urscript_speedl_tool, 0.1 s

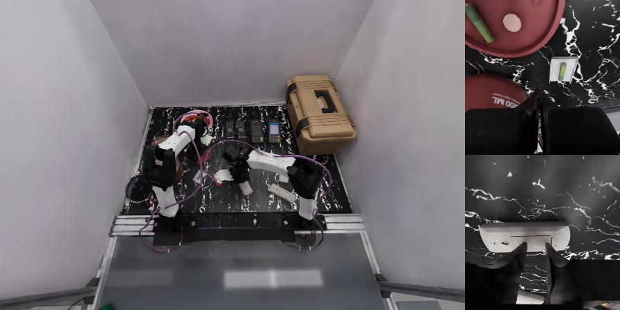R 40 911 389, -20 98 -7, -44 -2 90, 25. L -199 881 468, -2 100 -4, 86 0 -51, 0. Camera 952, 0 86 50, 100 0 0

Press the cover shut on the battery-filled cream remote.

speedl(in_tool([-0.023, -0.027, 0.026, 0.16, -0.06, 0.04]), a=5) # right
rq_move(189) # right
speedl(in_tool([0.000, 0.000, 0.000, 0.00, 0.00, 0.00]), a=5) # left
rq_move(255) # left
